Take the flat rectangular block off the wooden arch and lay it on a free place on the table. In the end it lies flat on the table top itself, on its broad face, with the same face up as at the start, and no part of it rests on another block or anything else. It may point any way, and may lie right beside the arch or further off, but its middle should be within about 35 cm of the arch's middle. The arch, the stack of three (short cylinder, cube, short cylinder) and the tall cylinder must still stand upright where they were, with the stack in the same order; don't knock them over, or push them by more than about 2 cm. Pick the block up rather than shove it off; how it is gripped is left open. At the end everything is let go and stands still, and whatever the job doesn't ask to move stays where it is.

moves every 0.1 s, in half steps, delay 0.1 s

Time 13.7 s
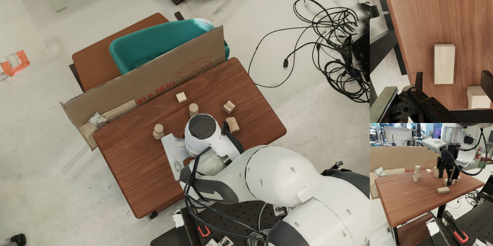C572 R511818324502600500466500594076e559671258

R506466486499500503508
R509496482
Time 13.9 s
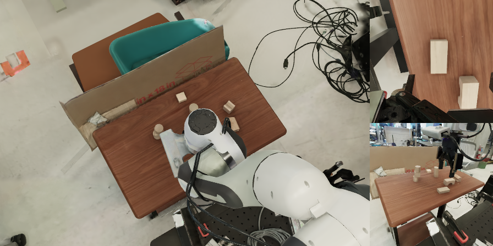C572 R511811324502600501466500594088e562668253

R507506483
R504504486
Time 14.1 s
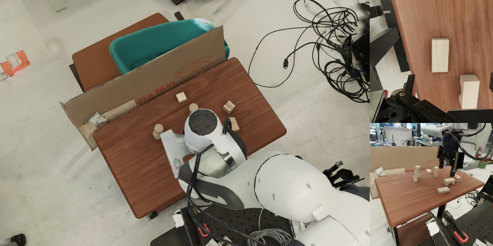C572 R512811323502600500466500594088e562667252

R503502492
R500498496
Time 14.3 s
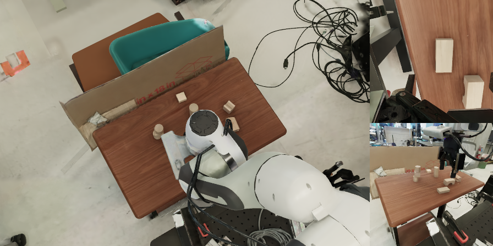C572 R512811322502600500466501594088e562667252

R497496499
R496496502
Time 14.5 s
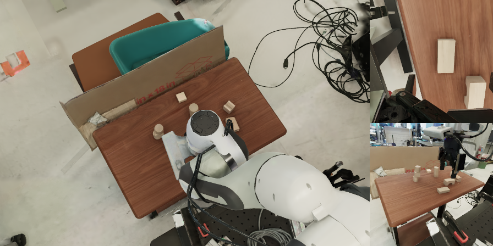C572 R512812322501600499466501594088e562667252

R498496501
hold
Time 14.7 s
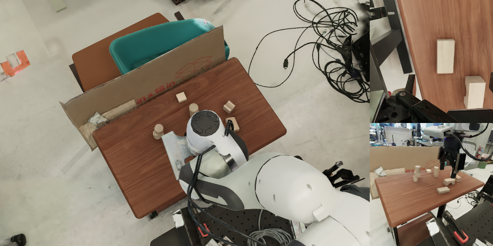C572 R512811322501600500466501594088e563667252

hold
hold
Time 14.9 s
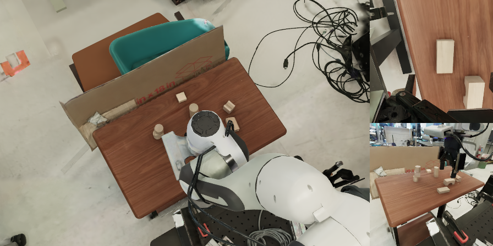C572 R512811322501600500466500594088e563667252

hold
hold
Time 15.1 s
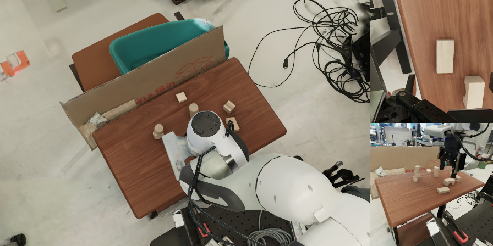C572 R512811322501600500466500594088e563667252

hold
hold
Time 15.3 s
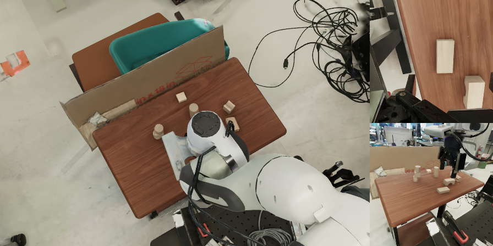C572 R512811322501600500466500594088e563667252

hold
hold
